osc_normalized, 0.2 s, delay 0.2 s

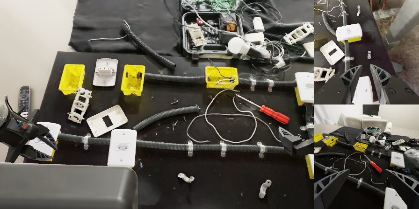R 354 -422 174, 75 28 -60, 36 -93 1, 89. L 282 219 106, -9 -50 -86, -98 22 -2, 31. Camera 29 -79 819, 50 3 -86, 5 -100 0

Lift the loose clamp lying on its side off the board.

[0.000, 0.000, 0.000, 0.000, 0.000, 0.000, -0.99, -0.025, -0.002, -0.010, 0.020, 0.014, -0.045, 0.33]
